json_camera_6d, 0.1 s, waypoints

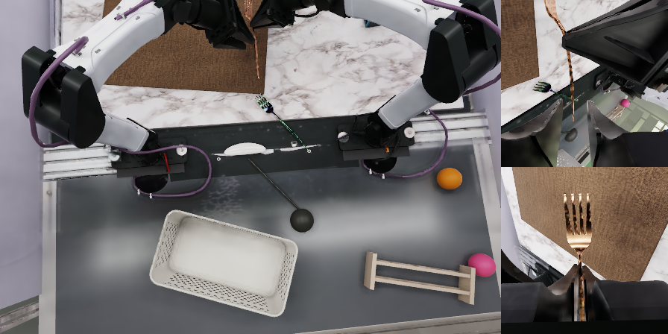R 15 -352 769, -68 -17 71, 72 3 70, 4. L -12 -294 739, 69 -8 72, 70 -18 -69, 29. Camera 849, 0 -14 -99
{"right": {"position": [0.015, -0.352, 0.769], "rotation": [0.145, -0.984, -0.101, 0.717, 0.035, 0.696], "gripper": 0.004}, "left": {"position": [-0.012, -0.294, 0.739], "rotation": [-0.186, -0.980, 0.069, 0.700, -0.182, -0.691], "gripper": 0.029}}

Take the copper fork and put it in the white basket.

{"right": {"position": [0.015, -0.352, 0.769], "rotation": [0.142, -0.985, -0.098, 0.724, 0.036, 0.689], "gripper": 0.000}, "left": {"position": [0.000, -0.294, 0.756], "rotation": [-0.198, -0.978, 0.060, 0.708, -0.185, -0.682], "gripper": 0.027}}
